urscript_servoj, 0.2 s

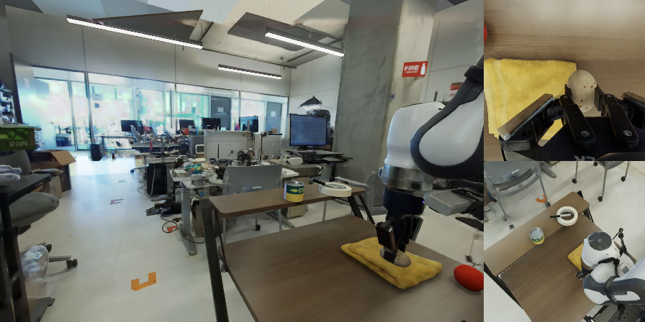R joints 1 30 0 -131 -5 161 3, 514 13 80, -1 -1 -100, -4 100 -1, 33. Camera 267 526 368, 90 -39 -17, -39 -92 3
servoj([0.0124, 0.5232, 0.0022, -2.2919, -0.0791, 2.8067, 0.0575])
rq_move(161)

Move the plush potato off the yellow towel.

servoj([-0.0472, 0.4283, 0.0156, -2.4579, -0.0717, 2.8920, 0.0084])
rq_move(255)
